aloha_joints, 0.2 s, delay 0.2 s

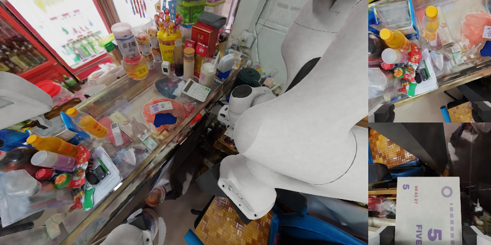R joints -51 41 -1 -147 -115 164 -1, 177 -421 -27, -21 -14 -97, 91 33 -24, 63. L joints 0 -38 0 -160 0 121 45, 325 236 362, -2 -1 -100, 1 -100 1, 78. Camera 59 -20 600, 42 -24 -88, -50 -87 0
[0.001, -0.665, 0.005, -2.786, -0.004, 2.104, 0.778, 1.00, -0.887, 0.721, -0.014, -2.560, -2.011, 2.867, -0.016, 0.80]

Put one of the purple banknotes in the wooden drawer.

[0.001, -0.665, 0.005, -2.786, -0.004, 2.104, 0.778, 1.00, -1.012, 0.924, -0.010, -2.426, -2.221, 2.824, 0.063, 0.77]
